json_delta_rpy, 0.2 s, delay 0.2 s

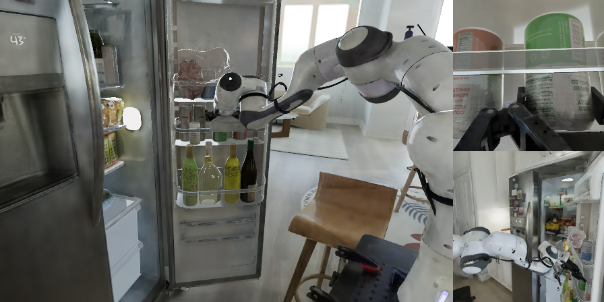R 828 -362 979, 57 -60 -56, 73 69 1, 67. Camera 76 626 1242, 56 -77 -30, -80 -59 3

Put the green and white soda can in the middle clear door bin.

{"arm": {"position": {"x": 0.2, "y": 0.4, "z": 0.2}, "rotation": {"roll": -0.2, "pitch": 0.0, "yaw": -0.2}, "grip": 0.96}}
